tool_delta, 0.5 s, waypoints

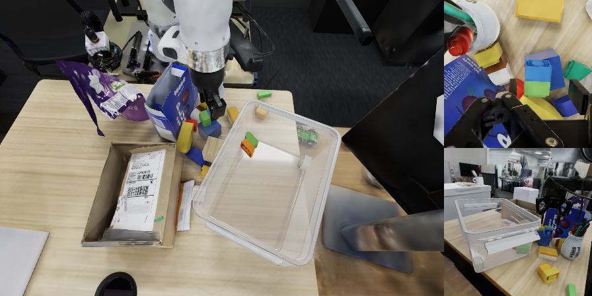R -31 443 345, -2 100 4, 44 4 -90, 60. Camera 554, 1 89 46, 100 -1 0

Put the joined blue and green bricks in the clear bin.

R497498539501498503501
